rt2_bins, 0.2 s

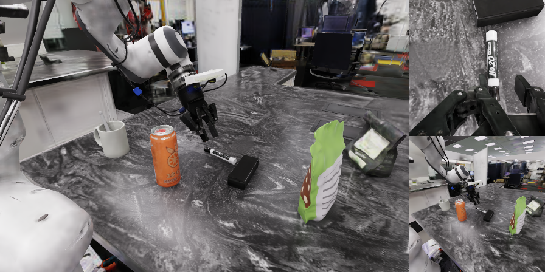R 498 56 67, -2 -57 -82, -100 3 1, 39. Camera 15 -350 397, 66 59 -47, 65 -76 -3

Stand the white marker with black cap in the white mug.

0 128 128 118 128 129 128 140
